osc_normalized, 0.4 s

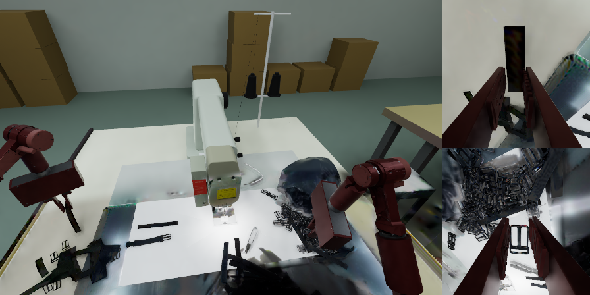R 516 -298 86, 18 5 -98, -98 14 -17, 18. L 610 525 88, 1 -1 -100, 56 -83 1, 16. Base. Camera 138 0 689, 81 -1 -59, -1 -100 1

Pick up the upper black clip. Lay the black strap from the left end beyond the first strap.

[-0.165, 0.607, 0.049, 0.093, -0.096, 0.376, 0.90, 0.120, -0.606, 0.076, 0.009, 0.005, 0.643, 0.84, 0.000, 0.000, 0.000]
